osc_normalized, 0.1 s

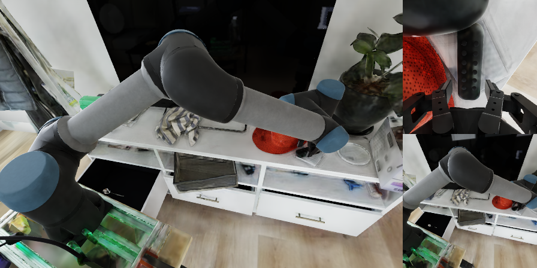R 599 -572 41, -1 1 -100, -77 -63 0, 50. Camera -35 -472 692, 61 37 -70, 43 -90 -10

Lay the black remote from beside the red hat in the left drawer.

[-0.002, 0.001, 0.001, 0.005, -0.006, -0.009, 0.77]
